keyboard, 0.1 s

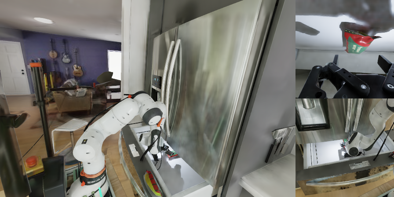R 269 725 949, 83 50 26, -31 3 95, 88. Camera 594, 2 25 97, 100 -7 0

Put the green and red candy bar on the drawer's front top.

> x1
